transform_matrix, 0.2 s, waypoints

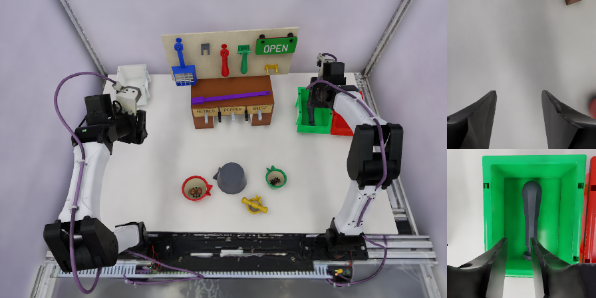R 502 -291 111, 67 1 -74, -6 -100 -6, 27. L 320 311 204, 68 -19 -71, -27 -96 0, 49. Camera -166 14 957, 49 3 -87, 1 -100 -3
right matrix: 0.739 -0.059 0.671 0.502 -0.084 -0.996 0.006 -0.291 0.668 -0.061 -0.741 0.111; gripper: 0.027
left matrix: 0.681 -0.268 0.681 0.320 -0.193 -0.963 -0.187 0.311 0.706 -0.004 -0.708 0.204; gripper: 0.049

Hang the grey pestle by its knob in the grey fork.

right matrix: 0.811 -0.071 0.580 0.497 -0.067 -0.997 -0.029 -0.302 0.581 -0.016 -0.814 0.082; gripper: 0.026
